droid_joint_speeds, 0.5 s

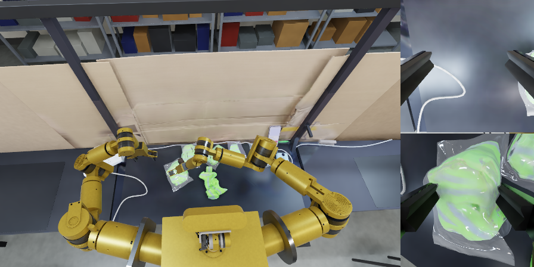R joints -22 108 30 -54 43 82 52, 364 150 100, 21 36 -91, 43 -87 -25, 71. L joints 14 61 -31 -103 -76 117 -81, 428 325 149, 11 0 -99, 0 -100 0, 91. Camera -93 35 1292, 51 -3 -86, -6 -100 -1

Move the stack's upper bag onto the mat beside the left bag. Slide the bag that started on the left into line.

[-0.06, 0.00, -0.04, 0.02, -0.03, -0.07, 0.00, 0.65, 0.00, 0.00, 0.00, 0.00, 0.00, 0.00, 0.00, 0.00]
